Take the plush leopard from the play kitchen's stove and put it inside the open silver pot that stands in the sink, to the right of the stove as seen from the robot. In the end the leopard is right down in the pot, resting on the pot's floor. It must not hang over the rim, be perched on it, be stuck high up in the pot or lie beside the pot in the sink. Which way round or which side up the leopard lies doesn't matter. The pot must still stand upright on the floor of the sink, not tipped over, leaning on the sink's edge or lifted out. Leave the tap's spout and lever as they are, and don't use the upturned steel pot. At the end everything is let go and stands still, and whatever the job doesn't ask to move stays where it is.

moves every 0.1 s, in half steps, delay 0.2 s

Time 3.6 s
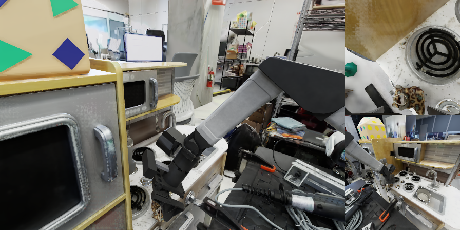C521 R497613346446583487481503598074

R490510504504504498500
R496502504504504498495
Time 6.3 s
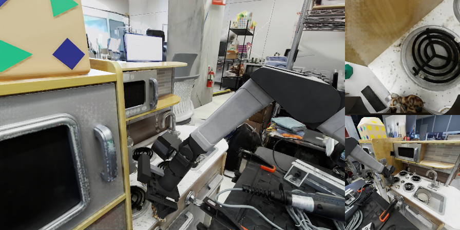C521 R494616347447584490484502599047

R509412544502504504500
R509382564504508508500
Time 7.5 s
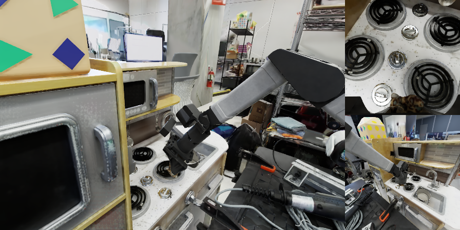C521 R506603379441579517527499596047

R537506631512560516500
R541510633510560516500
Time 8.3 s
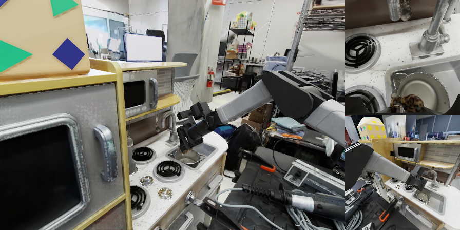C521 R519605421453568557577500564047

R508506506500510500500
R500506500
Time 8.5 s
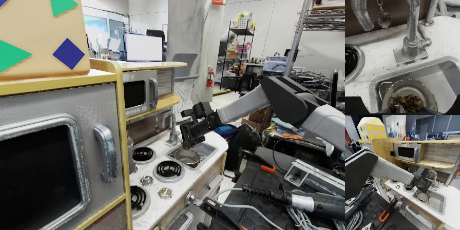C521 R522606427457566562582500557047

R500506500
R500506500
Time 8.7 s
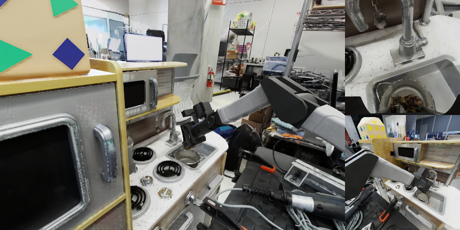C521 R522606428458566563584501555047

R500504500
hold
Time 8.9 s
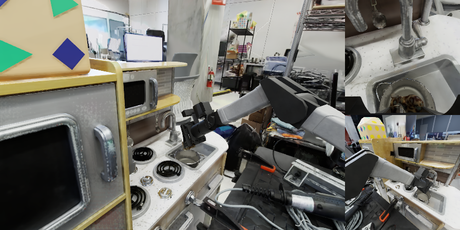C521 R522606428459566563584501554047

hold
hold
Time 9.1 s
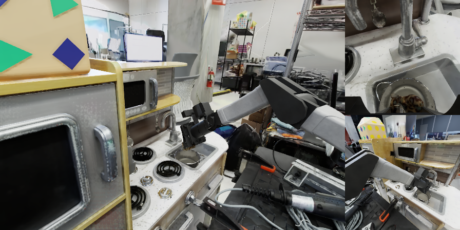C521 R522607428459566563584500554047

hold
R496518510
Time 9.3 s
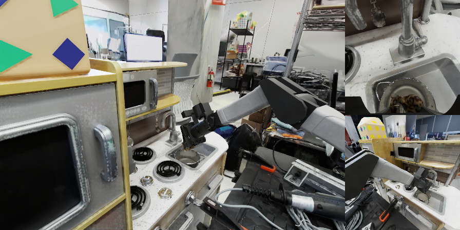C521 R523607428460566563584500554047

R492538520
R492552520502500502500
R500562512
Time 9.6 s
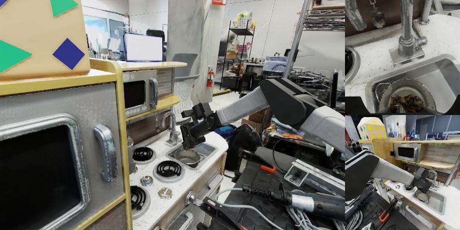C521 R522607428460566563584500554047

R504560504
R502548506
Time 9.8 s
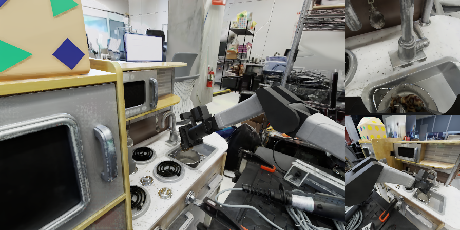C521 R520610431459564565584500554047

R502540508
R502536508
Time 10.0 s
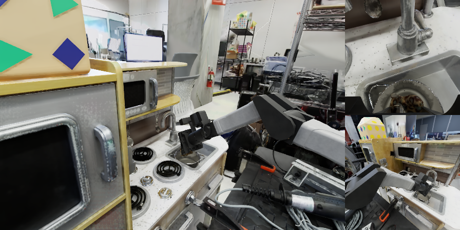C521 R521618431459565564584500554047

R502532508
R504532506
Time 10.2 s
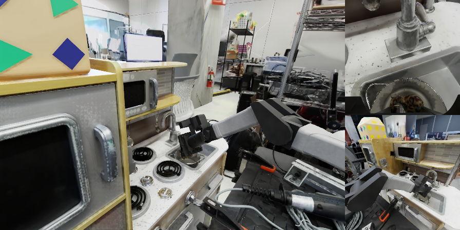C521 R520621431459565564584500554047

R504520504
R504510502
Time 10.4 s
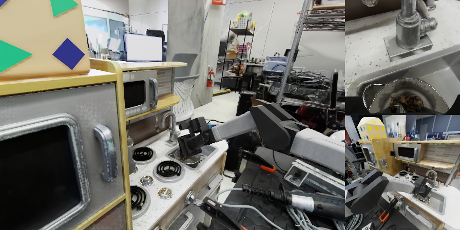C521 R520624431459565564584500554047

R506502500
R506496502
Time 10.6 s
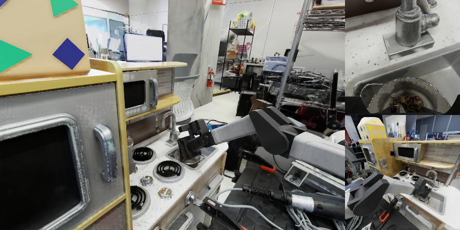C521 R520626432459564564584500554047

R506498502
R506498502
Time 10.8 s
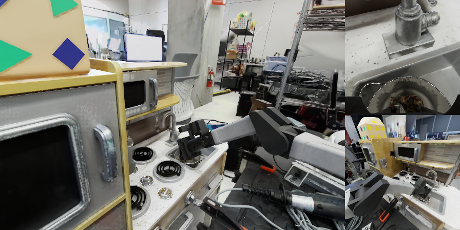C521 R520627431459565564584500554047

R504498502
hold
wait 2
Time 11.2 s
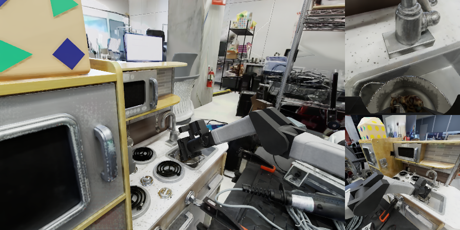C521 R520627431459565564584500554047

hold
hold
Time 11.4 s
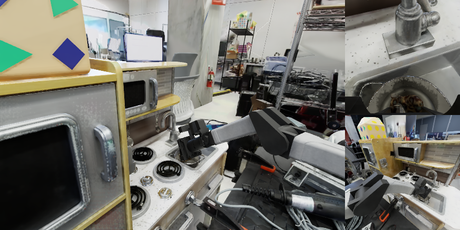C521 R520627431459565564584500554047

R500498502502500500518
R500498502502500500518
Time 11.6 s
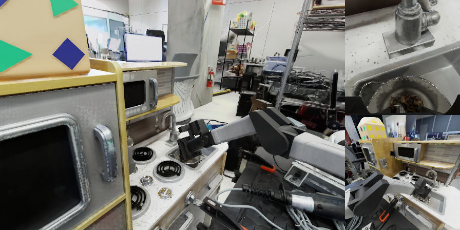C521 R520627431459565564584500554047

R500498502502500500512
hold
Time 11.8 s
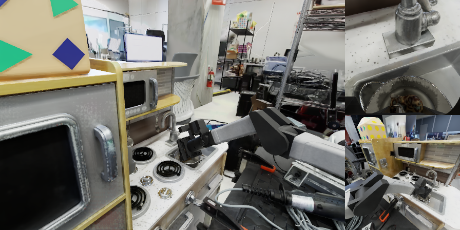C521 R520627431459565564584500554060

hold
hold
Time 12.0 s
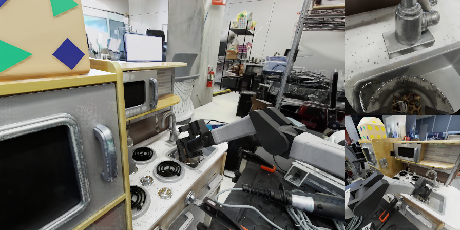C521 R520627431459565564584500554065

hold
R496478508504500502500
R490458514506500504500
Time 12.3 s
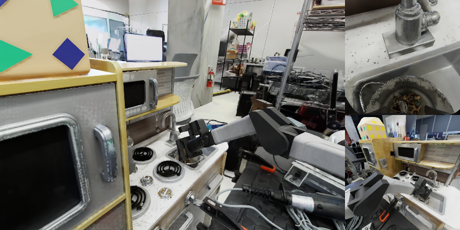C521 R520627431459565564584500554065

R490438516508500504500
R488412518510500506500
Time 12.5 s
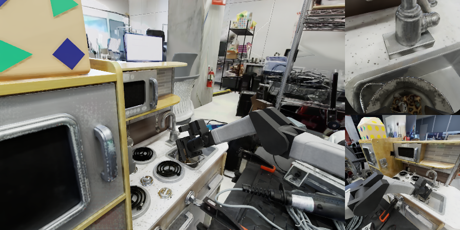C521 R520626431459565564584500554065

R496384504508500506500
R502360494508500506500
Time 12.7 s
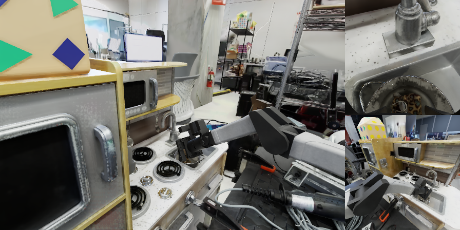C521 R520626431459565564584500554065

R510348482508500506500
R512346480510500506500
